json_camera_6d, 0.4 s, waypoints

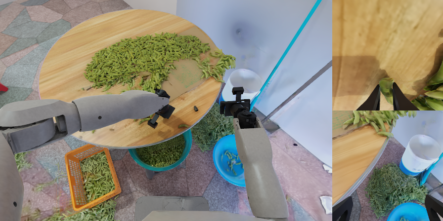R 332 -41 837, 7 -41 91, 99 -6 -11, 89. L -8 18 880, 9 31 95, -84 -49 24, 15. Base. Camera 797, 1 -48 -88
{"right": {"position": [0.332, -0.041, 0.837], "rotation": [-0.097, -0.911, -0.400, 0.992, -0.059, -0.108], "gripper": 0.089}, "left": {"position": [-0.008, 0.018, 0.880], "rotation": [-0.537, 0.815, -0.216, -0.838, -0.489, 0.240], "gripper": 0.015}, "base": [0.000, 0.000, 0.000]}

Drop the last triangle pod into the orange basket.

{"right": {"position": [0.331, -0.042, 0.837], "rotation": [-0.097, -0.910, -0.402, 0.992, -0.059, -0.108], "gripper": 0.089}, "left": {"position": [-0.001, 0.025, 0.872], "rotation": [-0.540, 0.813, -0.219, -0.837, -0.491, 0.242], "gripper": 0.014}, "base": [0.000, 0.000, 0.001]}
